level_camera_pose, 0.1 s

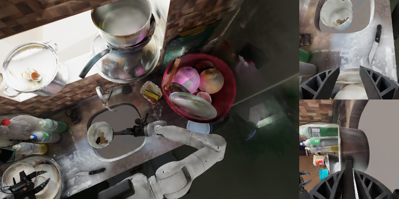R -172 1092 72, -96 26 -5, 26 96 1, 15. L -526 937 -153, 39 85 36, 46 16 -87, 43. Camera 1159, 0 96 26, 100 0 0
R457773268404526495526596501015 L369734212539585536546516413043

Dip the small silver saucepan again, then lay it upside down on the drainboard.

R457767268402521495521598501000 L369734212539585536546516413044
